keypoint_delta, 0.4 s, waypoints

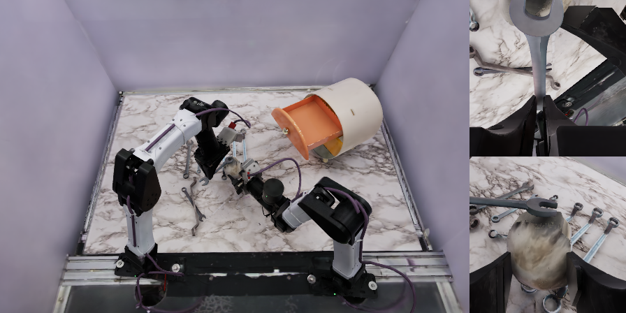R -19 857 471, -66 2 75, 74 -18 65, 54. L -102 812 434, 20 96 -17, 69 -26 -68, 10. Camera 954, -2 85 52, 100 3 0

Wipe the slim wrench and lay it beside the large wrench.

R478480477504495504498497497 L500499500493503510507498497
